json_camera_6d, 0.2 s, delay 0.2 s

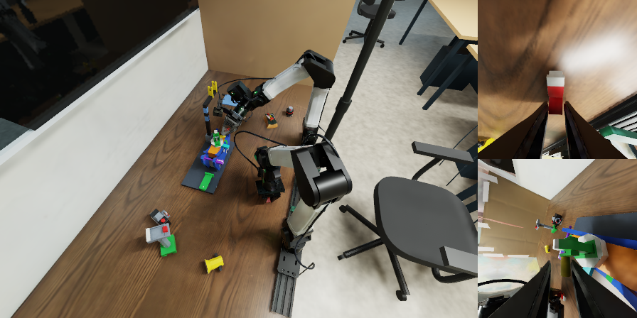R -65 -107 864, -56 80 -19, -14 14 98, 29. L 119 168 840, 2 75 67, 99 -10 8, 24. Camera 782, 0 -62 -79
{"right": {"position": [-0.065, -0.107, 0.864], "rotation": [-0.815, -0.578, -0.035, -0.140, 0.139, 0.980], "gripper": 0.029}, "left": {"position": [0.119, 0.168, 0.840], "rotation": [-0.129, -0.658, 0.742, 0.991, -0.100, 0.084], "gripper": 0.024}}

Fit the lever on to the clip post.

{"right": {"position": [-0.061, -0.098, 0.870], "rotation": [-0.820, -0.573, -0.016, -0.117, 0.140, 0.983], "gripper": 0.020}, "left": {"position": [0.119, 0.168, 0.840], "rotation": [-0.127, -0.658, 0.742, 0.992, -0.099, 0.082], "gripper": 0.004}}
